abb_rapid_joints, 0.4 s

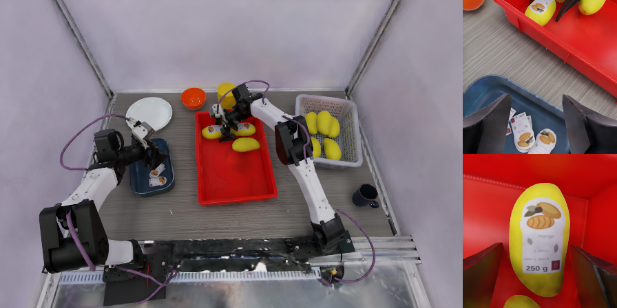R joints 20 151 130 -45 -51 -71, 501 -3 29, -3 82 -58, 98 14 15, 74. L joints 4 80 43 2 50 28, 355 212 152, 58 -72 -37, -78 -63 1, 58. Camera -162 21 923, 52 -6 -85, -11 -99 0
T_ROB_R: MoveAbsJ [19.8,151.4,129.8,-44.8,-50.7,-71.4], vmax, fine, tool0;
T_ROB_R: g_MoveTo 74.2;
T_ROB_L: MoveAbsJ [4.1,79.6,42.6,2.2,49.7,27.9], vmax, fine, tool0;
T_ROB_L: g_MoveTo 57.6;

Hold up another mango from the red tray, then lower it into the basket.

T_ROB_R: MoveAbsJ [19.8,151.2,130.0,-45.2,-51.0,-71.5], vmax, fine, tool0;
T_ROB_R: g_MoveTo 71.2;
T_ROB_L: g_MoveTo 58.1;
